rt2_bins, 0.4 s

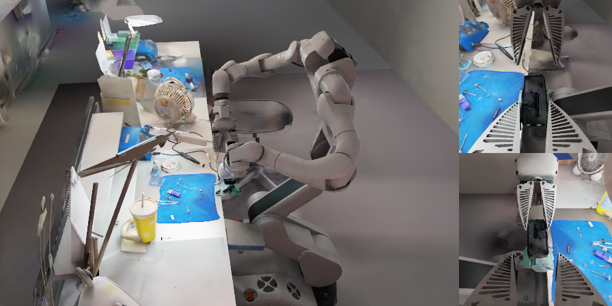R 365 -5 148, -2 67 -74, 100 2 -1, 81. L 366 101 124, 2 -66 -75, -100 -4 1, 50. Camera 516 1569 1246, -8 -82 -56, -99 10 0

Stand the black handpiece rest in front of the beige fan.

0 127 143 119 128 127 128 80 127 128 127 128 130 129 158
